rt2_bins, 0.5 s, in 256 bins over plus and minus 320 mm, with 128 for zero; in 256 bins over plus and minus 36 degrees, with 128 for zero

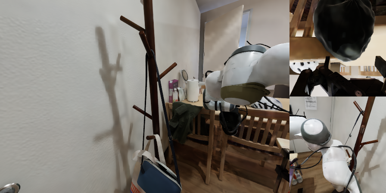R 350 -632 107, -9 -76 -64, 100 -9 -3, 87. Camera 358 470 477, 63 -74 -24, -78 -62 -9

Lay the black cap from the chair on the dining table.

0 128 126 126 128 128 127 116
